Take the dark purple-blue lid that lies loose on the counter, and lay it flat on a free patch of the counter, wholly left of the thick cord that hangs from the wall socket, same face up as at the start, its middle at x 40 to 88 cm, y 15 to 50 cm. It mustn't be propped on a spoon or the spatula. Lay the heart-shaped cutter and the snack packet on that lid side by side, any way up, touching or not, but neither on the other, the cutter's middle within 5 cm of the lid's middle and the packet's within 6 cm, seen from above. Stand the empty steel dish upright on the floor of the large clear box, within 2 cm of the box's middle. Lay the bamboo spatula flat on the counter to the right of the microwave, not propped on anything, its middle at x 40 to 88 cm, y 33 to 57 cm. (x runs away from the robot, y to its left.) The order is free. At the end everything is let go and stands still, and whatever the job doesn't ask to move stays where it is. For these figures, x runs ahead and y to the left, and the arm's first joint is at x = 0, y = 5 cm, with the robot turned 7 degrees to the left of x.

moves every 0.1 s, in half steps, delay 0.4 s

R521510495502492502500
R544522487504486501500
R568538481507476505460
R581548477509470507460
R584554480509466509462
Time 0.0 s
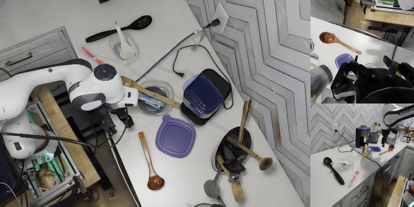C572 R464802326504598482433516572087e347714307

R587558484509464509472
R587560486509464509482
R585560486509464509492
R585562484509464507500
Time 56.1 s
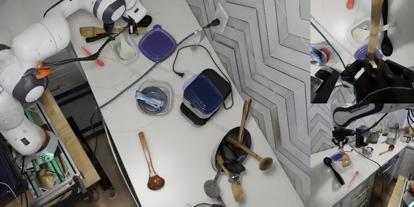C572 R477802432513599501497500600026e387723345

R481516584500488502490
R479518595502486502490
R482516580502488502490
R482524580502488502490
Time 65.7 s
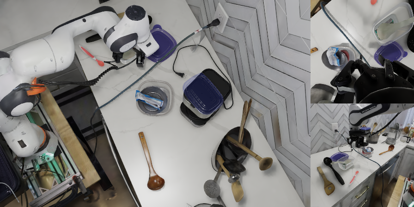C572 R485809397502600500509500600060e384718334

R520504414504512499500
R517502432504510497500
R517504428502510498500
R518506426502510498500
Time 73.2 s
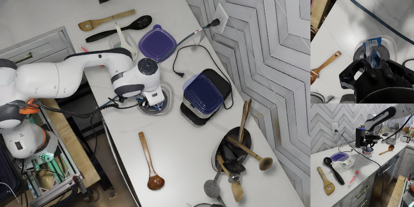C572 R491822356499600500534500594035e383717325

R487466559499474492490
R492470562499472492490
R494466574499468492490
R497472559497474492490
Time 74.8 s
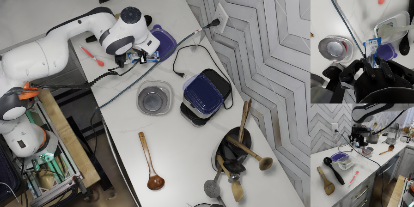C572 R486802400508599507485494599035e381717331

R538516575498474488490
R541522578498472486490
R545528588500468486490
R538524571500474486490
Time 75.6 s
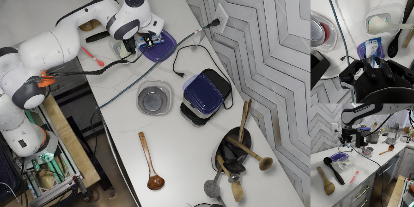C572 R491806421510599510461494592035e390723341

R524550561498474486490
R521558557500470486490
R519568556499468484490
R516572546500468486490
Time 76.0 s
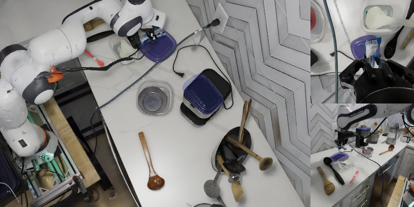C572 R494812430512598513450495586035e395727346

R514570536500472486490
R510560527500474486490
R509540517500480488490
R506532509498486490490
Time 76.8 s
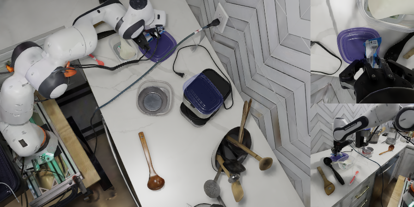C572 R496830442514598517432497573035e402734352

R500520500499494492490
R500522500499494492490
R500522500499494492490
R500516500499494492490
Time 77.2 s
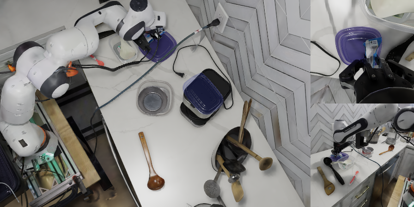C572 R496833442514598517431497572035e403735353

R500510500499494492490
R500506500499494492490
R502502502498494490490
R502502502500494490490
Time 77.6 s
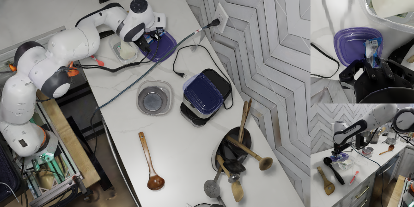C572 R496836442514598517431497572035e403736354

R498502500499496492490
R496502499
R495498497
R497494496
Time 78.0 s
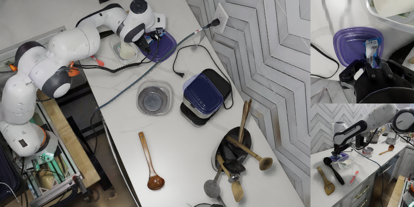C572 R496836442515597517430498572035e404736354

R499492494
R499494494
R499494494
R499498494
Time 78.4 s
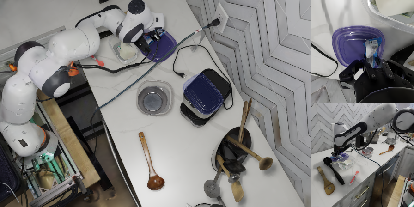C572 R496838443517597517429500570035e403736354

hold
hold
hold
hold
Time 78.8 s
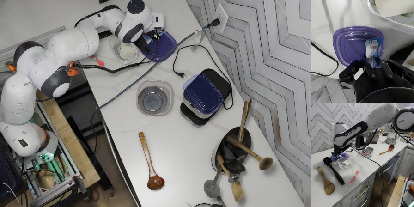C572 R496837443517597517429501570035e403736354

hold
hold
hold
hold
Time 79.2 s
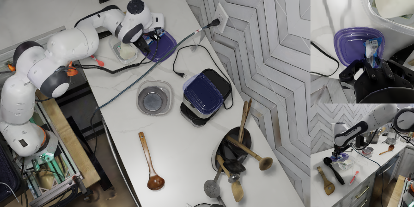C572 R496837442518597517429501570035e403735354

R502500502500500502520
R502500502500500502520
R502500502500500502520
R502500502500500502513
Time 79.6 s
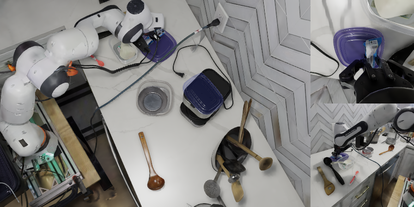C572 R496837442518597517429501571034e402735354

hold
hold
hold
hold
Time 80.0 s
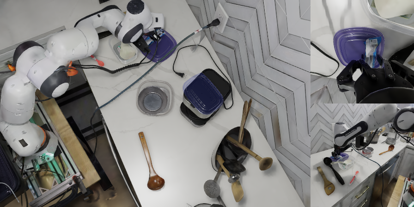C572 R496837442518597517429501571052e402735354

hold
hold
R499502504
R499504504
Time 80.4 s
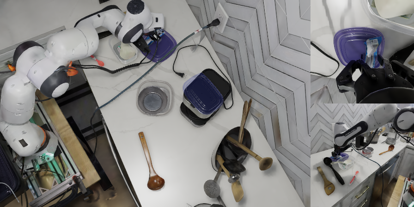C572 R496837442517597516429501571054e402735354

R494480501
R491454495
R475420474505506503500
R460394452509512507500
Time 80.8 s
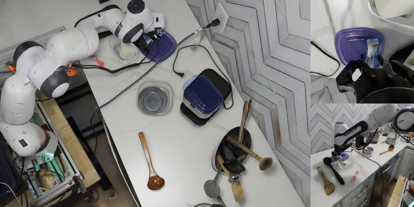C572 R496836442517597516429501571054e402735354

R454398426509516509467
R450414405510518511467
R449436395510520511470
R456464416507514507480
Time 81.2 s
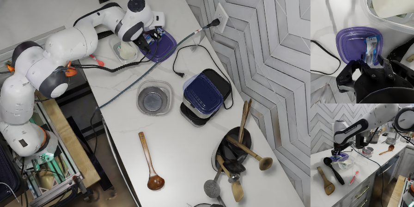C572 R496831442516597517431499572054e401734352

R460476413507512507490
R463480411507514507500
R468478400508516509500
R474482413507512505500
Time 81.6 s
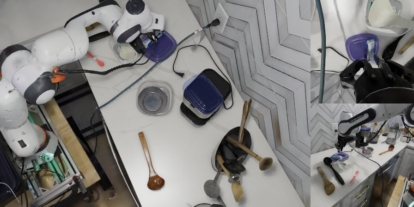C572 R493817432513597521439491578027e394726344

R477480408507512505500
R476482405507514507500
R479482394509516509500
R482486412507512505500
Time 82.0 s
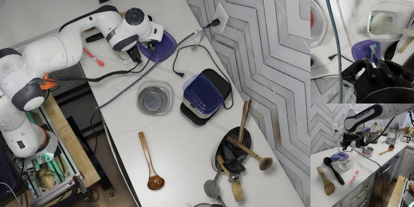C572 R491814421511596524446485583021e389721338

R483488409507512505500
R481490408507514505500
R483492397509516507500
R484492413507512505500
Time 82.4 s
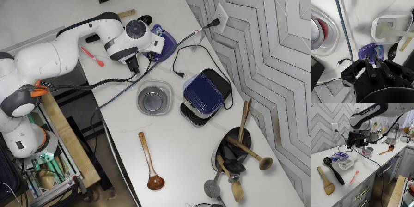C572 R491812409508596527454480586021e385718333

R486494411507512505500
R485494409509514507500
R486496401509516507500
R487498417507512505500
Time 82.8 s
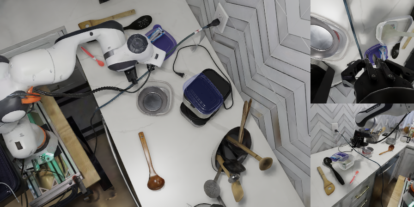C572 R491810397507595530462475589021e381717329

R488498415509514505500
R488500413509514507500
R490502402509516507500
R491502418507512505500
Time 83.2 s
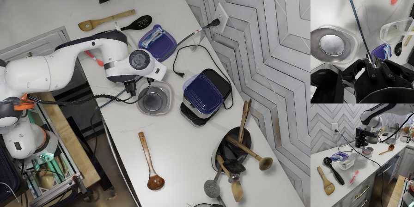C572 R491810385505594533470470590021e379715325

R491504416509514505500
R491506416509516507500
R493508406509518507500
R492506422507514505500
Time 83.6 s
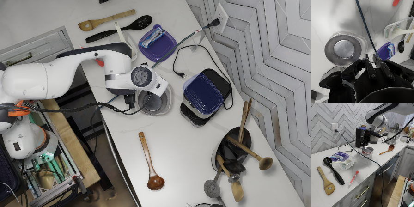C572 R492810373504593537479465591021e377715323

R491508420509514505500
R493512418509514505500
R494514412509516507500
R492514426507512505500
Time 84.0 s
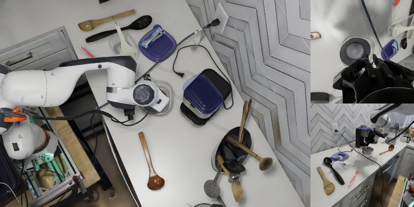C572 R493811362504591540488460591021e377715320

R496514436507512505500
R496516448507510503500
R498520452505510503500
R499520454505508503500
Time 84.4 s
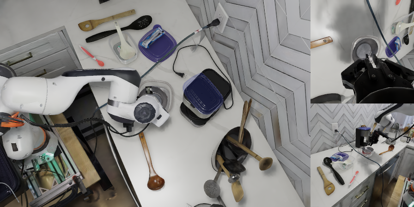C572 R494812350503590544496456590021e377715319

R498520460502506502500
R498516472
R498514476502504500500
R498512478
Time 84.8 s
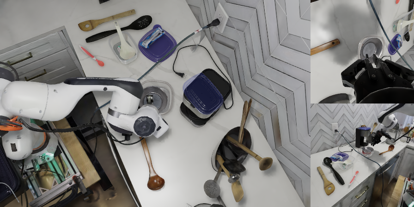C572 R494813343504588546503453588021e378715317

R498512474502504502500
R497514470
R497514470502504502500
R498512476
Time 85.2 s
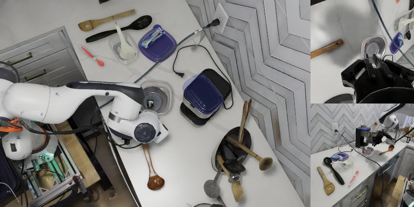C572 R494814339504588547505452588021e379715317

R499510482
R500508486
R498506490
R498506490
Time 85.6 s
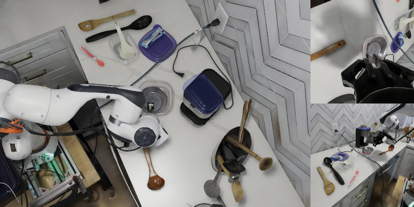C572 R494815337504587548507451587021e379715317

R498506490
R498506490
R499506492
R497504496
hold
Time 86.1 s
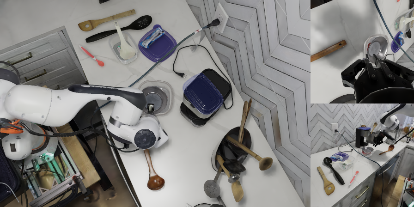C572 R494816336504587549508451587021e380715317

hold
hold
hold
hold
